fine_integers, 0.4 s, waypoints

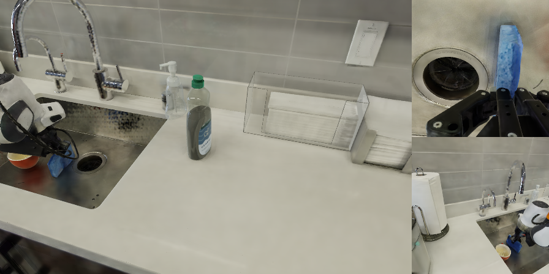R 598 113 -128, 24 3 -97, -13 99 0, 4. Camera 72 -582 494, 76 24 -60, 30 -95 -1
59752,11328,-12780,-1883,28885,275,440

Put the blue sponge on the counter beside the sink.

59222,11249,-7649,-1907,28924,217,27
